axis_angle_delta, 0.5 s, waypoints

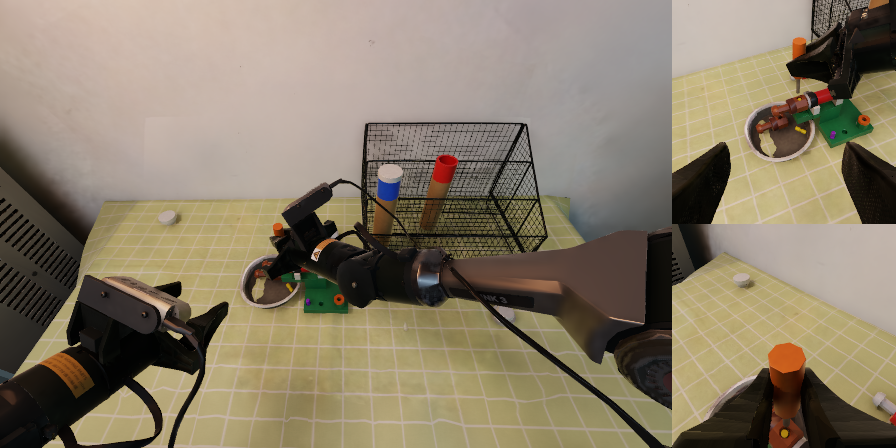R 357 133 156, 63 65 -43, 72 -70 0, 18. L 202 216 209, 82 -30 -49, -38 -92 -6, 70. Camera 20 22 548, 69 2 -73, 1 -100 -2

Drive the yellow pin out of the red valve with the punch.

right position: -0.2 0.0 -0.7; rotation: -0.67 0.74 -0.01 1.6; gripper: 0.0
left position: 0.0 0.0 0.0; rotation: -0.83 -0.29 -0.47 0.2; gripper: 7.0
